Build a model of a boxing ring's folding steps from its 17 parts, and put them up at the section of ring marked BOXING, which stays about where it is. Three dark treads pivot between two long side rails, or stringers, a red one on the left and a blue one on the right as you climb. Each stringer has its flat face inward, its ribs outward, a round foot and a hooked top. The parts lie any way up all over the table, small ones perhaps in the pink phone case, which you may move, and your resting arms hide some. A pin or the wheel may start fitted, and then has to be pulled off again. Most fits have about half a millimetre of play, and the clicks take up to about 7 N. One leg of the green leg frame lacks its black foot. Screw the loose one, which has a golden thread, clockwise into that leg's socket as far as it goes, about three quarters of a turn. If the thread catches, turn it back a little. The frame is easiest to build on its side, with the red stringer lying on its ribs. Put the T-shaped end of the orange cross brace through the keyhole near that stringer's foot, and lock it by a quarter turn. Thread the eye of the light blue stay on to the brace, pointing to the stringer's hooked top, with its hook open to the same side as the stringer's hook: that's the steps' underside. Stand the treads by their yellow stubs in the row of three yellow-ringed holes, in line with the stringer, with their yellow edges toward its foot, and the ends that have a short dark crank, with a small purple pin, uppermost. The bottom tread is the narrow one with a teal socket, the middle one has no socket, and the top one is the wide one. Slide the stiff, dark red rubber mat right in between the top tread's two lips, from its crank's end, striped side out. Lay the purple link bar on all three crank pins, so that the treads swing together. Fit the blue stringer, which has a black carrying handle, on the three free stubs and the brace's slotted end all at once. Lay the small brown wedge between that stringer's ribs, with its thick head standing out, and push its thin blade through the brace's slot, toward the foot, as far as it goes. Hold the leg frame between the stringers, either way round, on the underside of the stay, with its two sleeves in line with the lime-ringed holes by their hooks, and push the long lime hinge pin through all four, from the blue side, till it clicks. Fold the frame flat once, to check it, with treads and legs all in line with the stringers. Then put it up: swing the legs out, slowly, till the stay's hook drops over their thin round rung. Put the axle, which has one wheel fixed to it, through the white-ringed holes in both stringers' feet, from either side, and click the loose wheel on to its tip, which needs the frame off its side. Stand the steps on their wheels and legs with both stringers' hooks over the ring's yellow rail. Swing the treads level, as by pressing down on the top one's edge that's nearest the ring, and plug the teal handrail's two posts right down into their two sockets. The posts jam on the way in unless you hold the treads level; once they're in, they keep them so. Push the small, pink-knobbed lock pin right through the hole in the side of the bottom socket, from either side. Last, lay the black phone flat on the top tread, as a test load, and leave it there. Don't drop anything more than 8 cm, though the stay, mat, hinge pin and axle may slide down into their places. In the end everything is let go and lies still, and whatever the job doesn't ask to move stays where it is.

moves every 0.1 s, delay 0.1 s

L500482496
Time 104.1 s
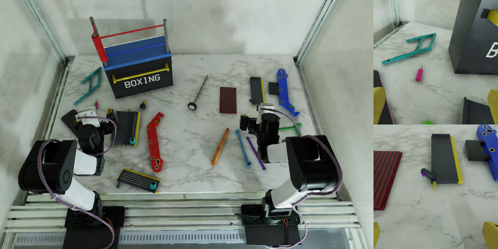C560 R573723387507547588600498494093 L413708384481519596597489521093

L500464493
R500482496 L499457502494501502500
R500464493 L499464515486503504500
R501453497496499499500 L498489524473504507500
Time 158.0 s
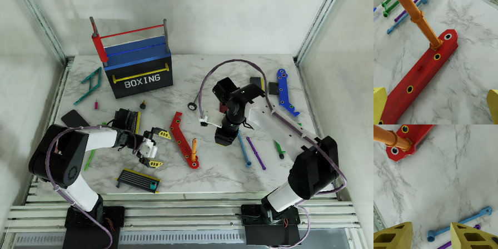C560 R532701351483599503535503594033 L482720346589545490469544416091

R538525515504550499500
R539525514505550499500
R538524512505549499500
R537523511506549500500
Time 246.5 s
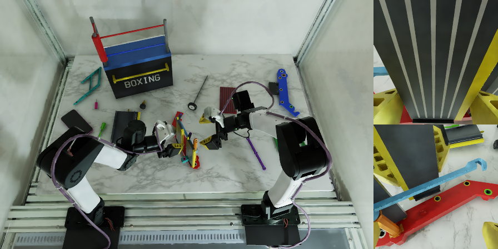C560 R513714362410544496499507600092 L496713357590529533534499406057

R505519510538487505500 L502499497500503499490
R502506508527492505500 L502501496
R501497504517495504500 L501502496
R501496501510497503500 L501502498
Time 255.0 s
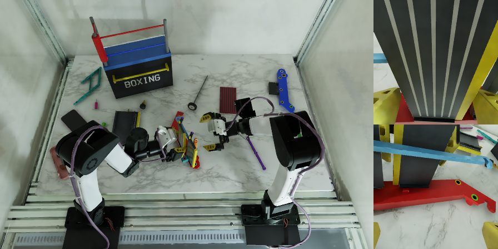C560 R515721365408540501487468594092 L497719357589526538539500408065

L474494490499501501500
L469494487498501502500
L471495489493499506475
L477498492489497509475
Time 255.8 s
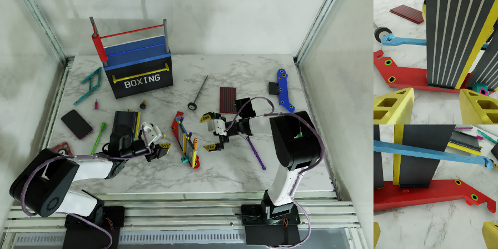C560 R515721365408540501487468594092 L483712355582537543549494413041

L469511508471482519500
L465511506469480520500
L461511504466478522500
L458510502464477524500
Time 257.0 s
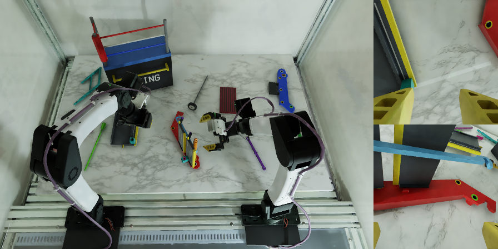C560 R515721365408540501487468594092 L457709370517598512596486477041

L464501475471485517500
L475500474479491512500
L483500475485496508500
L487499481488497506500
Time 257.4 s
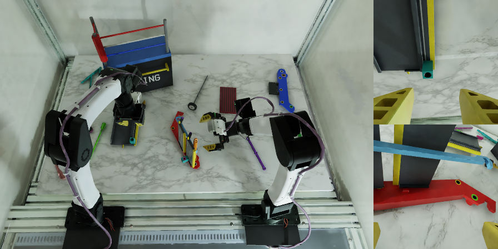C560 R515721365408540501487468594092 L450710369504600493600496494041

L490499486491498504500
L491499488492499504500
L492501489492499503500
L493501490493499503500
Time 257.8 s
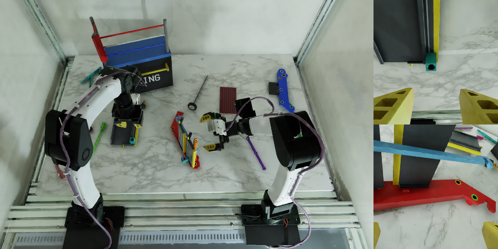C560 R515721365408540501487468594092 L449710367501599489600498495041

L495501493495499502500
L497499495
L499499498
hold
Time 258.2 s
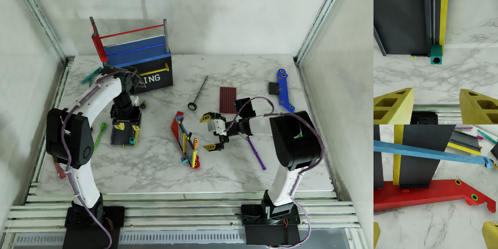C560 R515721365408540501487468594092 L447710365499599484600500496041

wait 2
L500515499
L500529496
L500531496
L501533498
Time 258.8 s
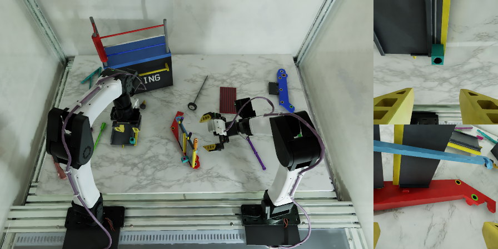C560 R515721365408540501487468594092 L447712364499598483600501496041

L503529504505501499500
L503531503504501499500
L503523503504501499500
L503521504504501499500
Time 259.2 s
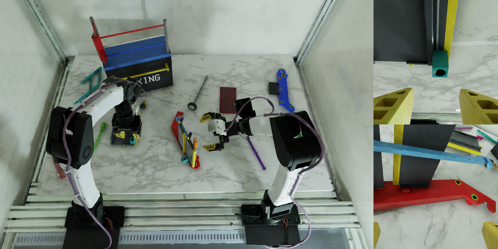C560 R515721365408540501487468594092 L446721361498598481600501496041

L503520503503501499500
L503521501
L503519500
L503518500
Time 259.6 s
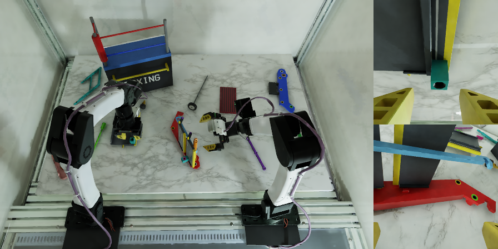C560 R515721365408540501487468594092 L446724362498598483600501496041

L503517499
L503518499
L502519498
L503517499
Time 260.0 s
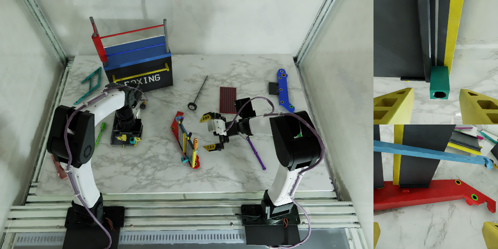C560 R515721365408540501487468594092 L446727362499599483600501496041

L503513499
L503510500
L503509499
L502509498
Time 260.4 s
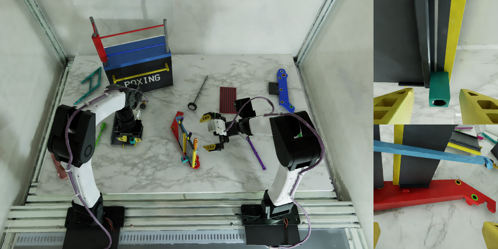C560 R515721365408540501487468594092 L446728362499599483600501496041

L502509498501501500460
L502507499501501500460
L501504501501500500483
L501504501501500500484
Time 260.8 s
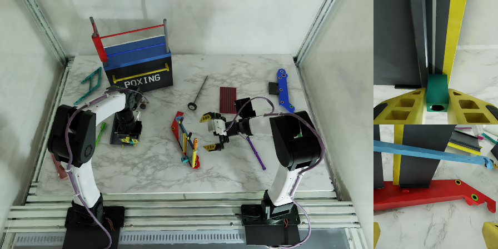C560 R515721365408540501487468594092 L446730361499599483600501496017

L501504501501500500484
L501504501
L501504501
L501504501
L501504501
L501504501
L501504501
L501504501
L501504501
L501504501
L501504501
L501504501
L501504501
L501504501
L501504501
L501493500
L501482500
L501463500
L501445499
L501448500
L500459496
L499473491
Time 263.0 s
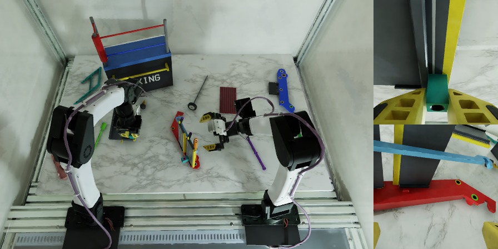C560 R515721365408540501487468594092 L447722364499599484600501497017

L499479492
L500480495
L500480497
L501482498
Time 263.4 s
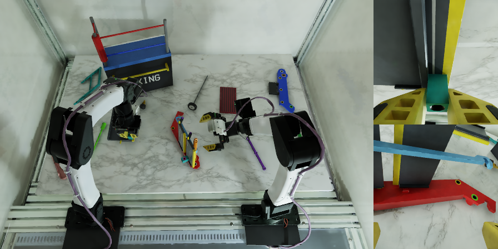C560 R515721365408540501487468594092 L446720362498598482600501496017

L501486500
L500493500
hold
L499502499
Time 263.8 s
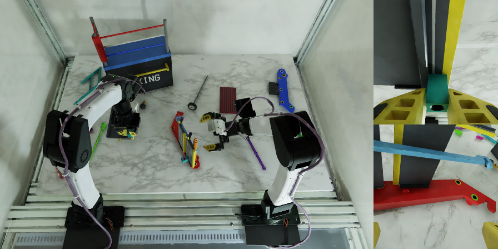C560 R515721365408540501487468594092 L446715361499599484600501496017

L500502500
L500502501
L500502501
L500502501
L500502501
L500502501
L500502501
L500502501
L509502503509506494490
L519502505517513488490
R493501508486503499500 L528502507524518483490
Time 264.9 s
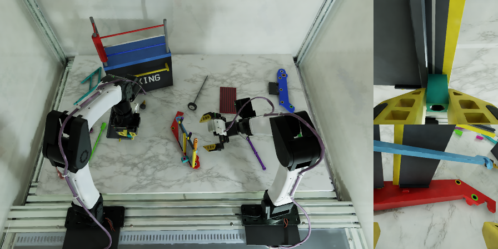C560 R515721365408540501487468594092 L447716361499599486600500495017

R486501517471506498500 L535498512529522479490
R480502526460509498500 L540498519532523476490
R478506527453511497500 L543498521532524475490
R477509520447511497500 L546496523533525474490
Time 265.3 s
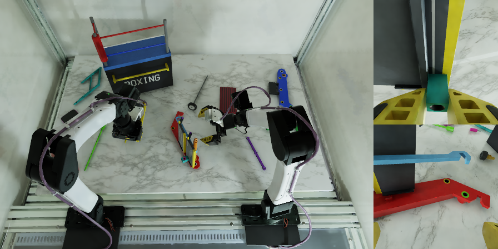C560 R512720373409541499493488599092 L452717359512599507597490477017

R477509517445511497500 L548493525535526474490
R478507516447511498500 L549489526536527473490
R479505512450510499500 L550485526538527473490
R485504504463506500500 L551481526538527472490
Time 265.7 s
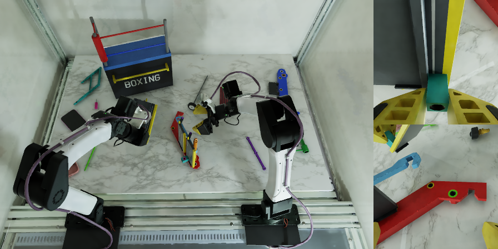C560 R506722381410542492506532594092 L460720360533591526587481455017

R490503497475503501500 L552477525539527472490
R493502493485500501500 L551473525540527472490
R493502495491499502500 L549469523540527473490
R493502497494498502500 L547468521539526474490
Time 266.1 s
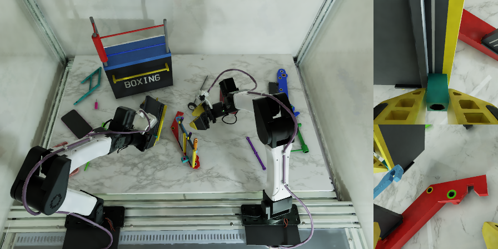C560 R505722382410541488512552584092 L469722362555575538573479435017

R493502498495498502500 L544470518538525475490
R494502498497498502500 L541472514536524476490
R496502498 L539470511536524477490
R498500499 L535472509534522479490
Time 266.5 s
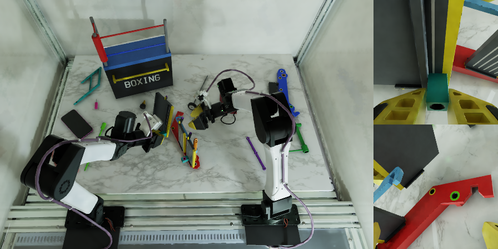C560 R503723381409539485510556582092 L478723366572555542558484420017

L530475506532520481490
L523485502527516484490
L517493499522512488490
L512489497519510490490
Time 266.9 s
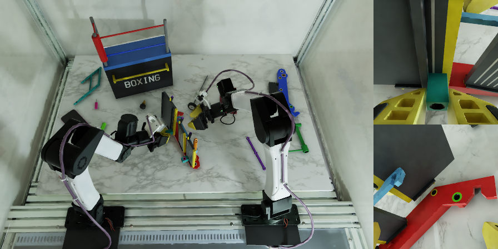C560 R503723381409538484509556582092 L484725368582541541548490413017

L510481497517509492490
L509478496515508493490
L508480495513508494490
L508483494512508494490
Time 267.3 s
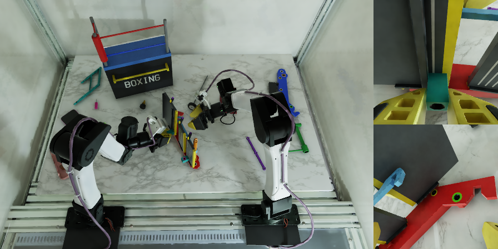C560 R503723381409538484509556582092 L485726369584536541547494412017

L508484494511508494490
L507485495511507495490
L506487496509505496490
L504489498507503497490
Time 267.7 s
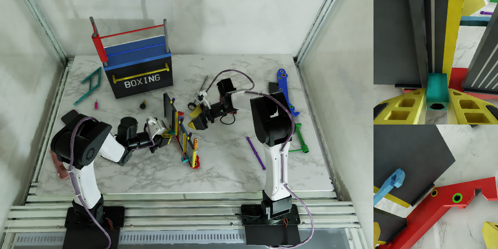C560 R503723381409538484509556582092 L486724368586532539542497409017

L502491502505501497490
L501494503504500498490
L500497503
L499499503
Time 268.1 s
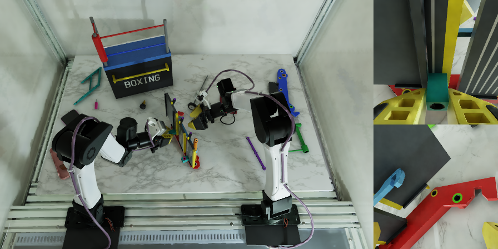C560 R503723381409538484509556582092 L487722367588527538539501408017

L499500502
L498501502
L498501502
L499501501
hold
L499505500
L499510501499499499490
L499512500
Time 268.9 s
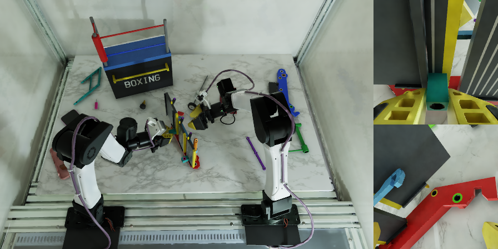C560 R503723381409538484509556582092 L487722367589527538539502408017

L499510500
L500503500
L500499501
L500500501
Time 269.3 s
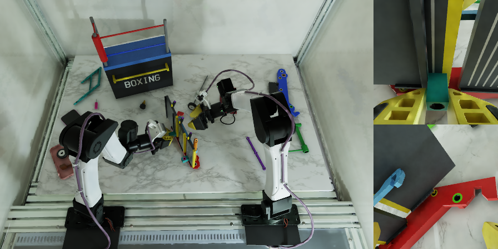C560 R503723381409538484509556582092 L487726367588527538539501408017

L500502501
L500505500
L500506500
L500508500
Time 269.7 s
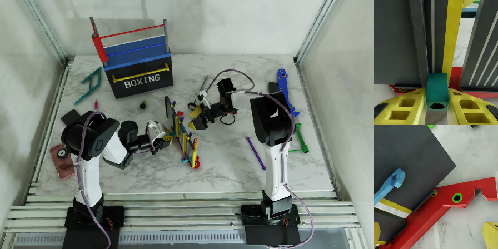C560 R503723381409538484509556582092 L487727367589526538539502408017

L500509501
L500507501
L500503502
L500503501
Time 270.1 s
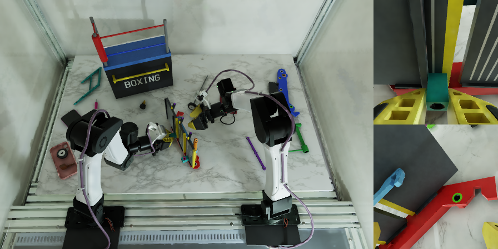C560 R503723381409538484509556582092 L487729367589526538539502408017

L499503501
L499503501
L499503501
L500503501
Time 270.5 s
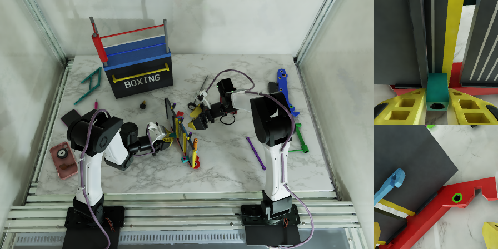C560 R503723381409538484509556582092 L487729367589525538539502408017

L500503501
L499503501
L499503501
L499502501
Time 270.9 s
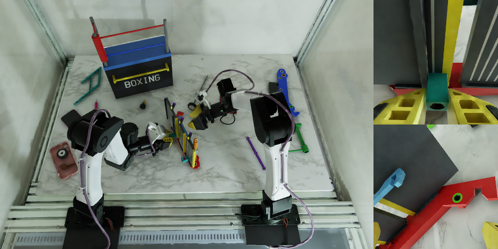C560 R503723381409538484509556582092 L487729367589525538539501408017

L500502501
L499502501
L500502501
L499502501499500500530
L500502501499500500530
L500502501499500500523
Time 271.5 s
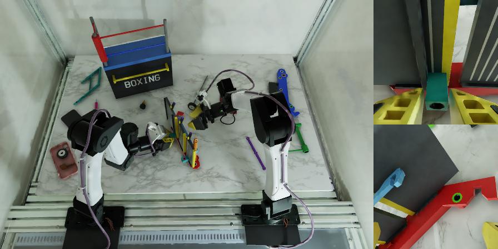C560 R503723381409538484510556582092 L487729367589525538539501408033

hold
hold
hold
hold
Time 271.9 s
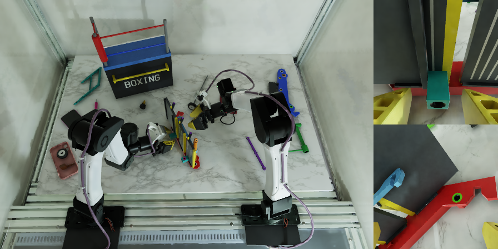C560 R503723381409538484510556582092 L487729367589525538539501408045

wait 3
L493498497
L487497495
R522499488499507491460 L482495492
R543497475499514483460 L480493486
R561493463498520476460 L478488480501504500500
